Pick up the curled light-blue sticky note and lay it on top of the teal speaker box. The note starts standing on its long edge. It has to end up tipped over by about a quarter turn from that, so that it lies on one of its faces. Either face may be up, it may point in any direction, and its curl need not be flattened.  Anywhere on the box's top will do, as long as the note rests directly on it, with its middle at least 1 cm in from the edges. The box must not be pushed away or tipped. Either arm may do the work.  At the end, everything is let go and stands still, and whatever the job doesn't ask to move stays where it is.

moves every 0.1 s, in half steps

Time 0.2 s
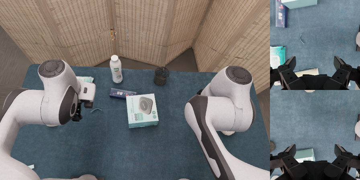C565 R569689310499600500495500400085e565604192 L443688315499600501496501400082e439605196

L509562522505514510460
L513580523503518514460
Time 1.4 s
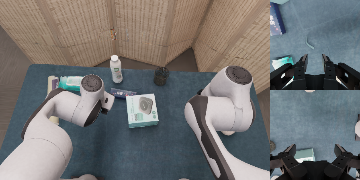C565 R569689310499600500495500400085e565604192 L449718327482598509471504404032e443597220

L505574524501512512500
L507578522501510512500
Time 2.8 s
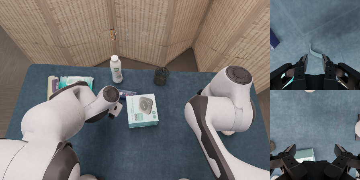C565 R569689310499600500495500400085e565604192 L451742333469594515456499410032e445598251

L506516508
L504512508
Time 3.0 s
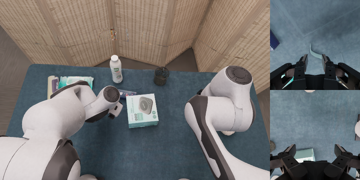C565 R569689310499600500495500400085e565604192 L451743333469594514456499410032e445599252

L504508506
L502508504
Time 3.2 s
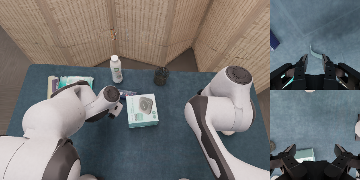C565 R569689310499600500495500400085e565604192 L451743334469594515456499410032e445599253

L502508504
L502506502
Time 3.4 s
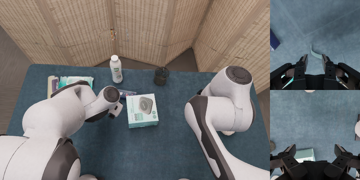C565 R569689310499600500495500400085e565604192 L451743334469594515456500410032e445599253

L502506502
hold
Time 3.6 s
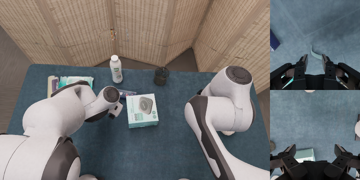C565 R569689310499600500495500400085e565604192 L451744334470594515456500410032e444599254

hold
hold
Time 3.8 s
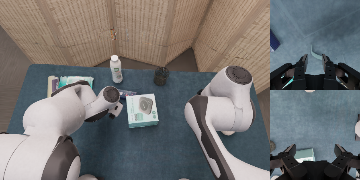C565 R569689310499600500495500400085e565604192 L452744334470594515456500410032e444599254

hold
hold
L506504508500506502500
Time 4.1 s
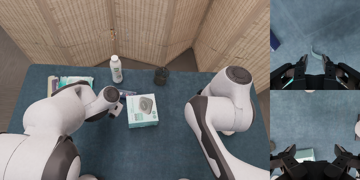C565 R569689310499600500495500400085e565604192 L452744334470594515456500410032e444599254

L515510515500512502500
L513524515500510500500
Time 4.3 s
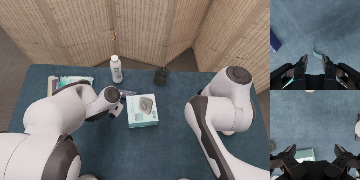C565 R569689310499600500495500400085e565604192 L452744335470594517453500412032e444599255

L507538512
L498550508
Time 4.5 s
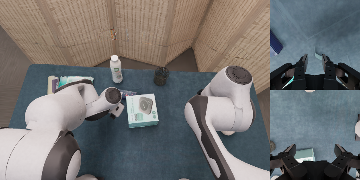C565 R569689310499600500495500400085e565604192 L453747336470594518451501413032e444600258

L492558506
L490558508
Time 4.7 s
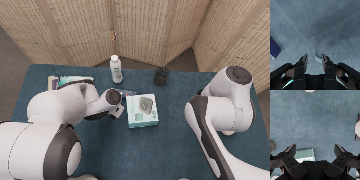C565 R569689310499600500495500400085e565604192 L453750336470594518451501413032e443602262

L488556509
L490546508
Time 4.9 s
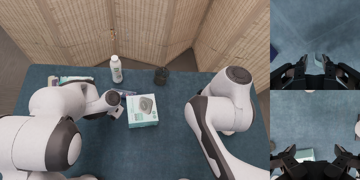C565 R569689310499600500495500400085e565604192 L452753336470594517451500413032e442603265

L492536508
L494522508
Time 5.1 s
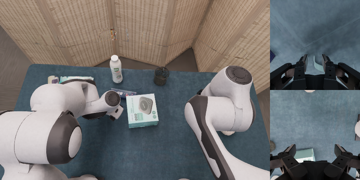C565 R569689310499600500495500400085e565604192 L452757336471594517451500413032e442605269

L496512508
L496506506500500502468
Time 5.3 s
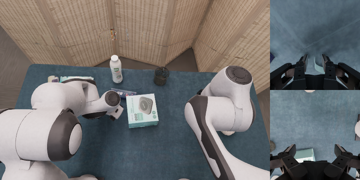C565 R569689310499600500495500400085e565604192 L452758337471594516452500413030e441605270

L496502504500500502468
L496500502500500502471
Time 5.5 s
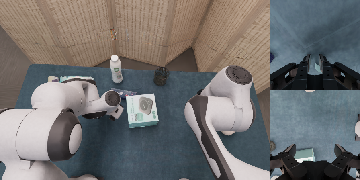C565 R569689310499600500495500400085e565604192 L452758337471594516451500413015e441606270

L496500504500500502480
L496500504500500502489
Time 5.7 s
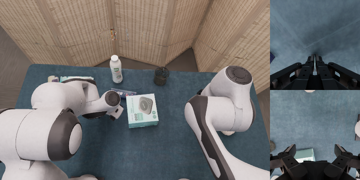C565 R569689310499600500495500400085e565604192 L452758337471594517451500413002e441606270

L496498502
L498486500
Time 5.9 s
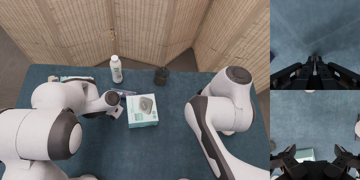C565 R569689310499600500495500400085e565604192 L452758337470594517452500412002e441606271

L502472498
L506446496
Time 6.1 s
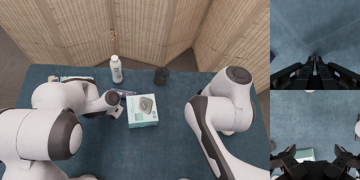C565 R569689310499600500495500400085e565604192 L452758338471594516452500412002e442605270

L506420494
L503402490
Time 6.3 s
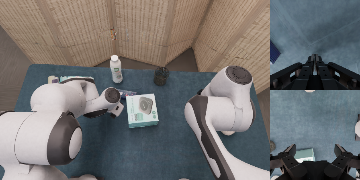C565 R569689310499600500495500400085e565604192 L453754339472595516452501412002e442604267

L497394482
L491418474498502506498
